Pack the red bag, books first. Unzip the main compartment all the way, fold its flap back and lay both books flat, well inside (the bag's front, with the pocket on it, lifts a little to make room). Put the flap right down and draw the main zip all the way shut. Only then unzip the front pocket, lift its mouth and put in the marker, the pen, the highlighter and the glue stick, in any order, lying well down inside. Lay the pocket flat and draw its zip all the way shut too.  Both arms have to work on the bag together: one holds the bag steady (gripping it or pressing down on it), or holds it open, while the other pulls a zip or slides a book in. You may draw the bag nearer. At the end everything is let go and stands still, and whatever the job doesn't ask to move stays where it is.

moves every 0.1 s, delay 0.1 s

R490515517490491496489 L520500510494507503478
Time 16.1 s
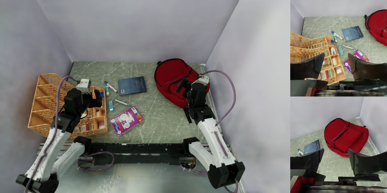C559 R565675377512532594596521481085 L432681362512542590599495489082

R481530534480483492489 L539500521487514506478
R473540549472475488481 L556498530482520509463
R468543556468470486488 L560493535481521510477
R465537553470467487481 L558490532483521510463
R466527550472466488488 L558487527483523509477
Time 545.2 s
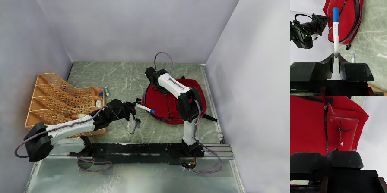C559 R549709388555575537579439506000 L491697357577543547479587455014

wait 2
R501509503500503497500
R503518507499506493500
R505528509499506492500
R506532510500507493500
R506525509502505497500
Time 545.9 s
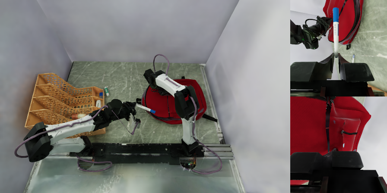C559 R550718389562572532574433507000 L491697357577543547479587455014

R507518509504504499500
R508516507504504500500
R508519505503503501500
R509518505501503502500
R509516505500503503500
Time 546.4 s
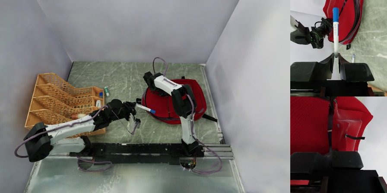C559 R552721391565568534571430504000 L491697357577543547479587455014

R509514506500503504500
R509513506500502504500
R510511505500502504500
R510509505500502505500
R509504505500503506500
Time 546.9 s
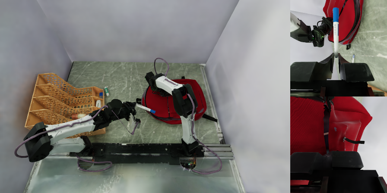C559 R555722392566567534570429505000 L491697357577543547479587455014

R509500505500503506500
R508495505501504506500
R505491505501504507500
R503486506502506508500 L510504509501501501490
R504481509502508509500 L520507518502502502490
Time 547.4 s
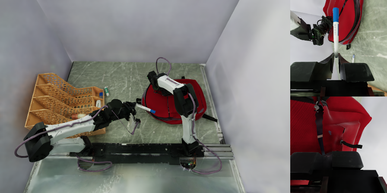C559 R557721394566568533571430503000 L491698357577544547478587455014

R505477511503511510500 L529510527503503503490
R506478509503513509500 L535504532504505502490
R507483506501516510500 L537492535506505499490
R507488504500518510500 L538488537507506498490
R507490503499520511500 L538491535507506498490
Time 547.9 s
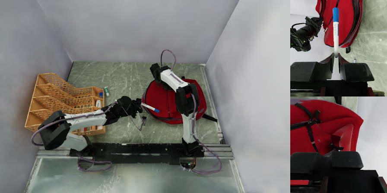C559 R558713399564571530576436490000 L501705366574549545470585457014

R508490502499521511500 L538496534506507500490
R506493498499516509500 L537498534505507500490
R504497494498511507500 L537498534505507500490
R503500491497507504500 L526494525504506499490
R503499493497505503500 L516493515503504498490
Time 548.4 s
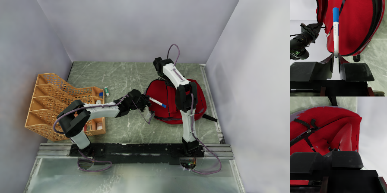C559 R560710401562576521578442479000 L514708378575550543465586462014

R503499495498504503500 L507491507502503498490
R503499497499504503500 L506491505501503498490
R503499498499503503500 L505491505501502498490
R503499499500503502500 L505491505501502498490
R503500499 L504493505
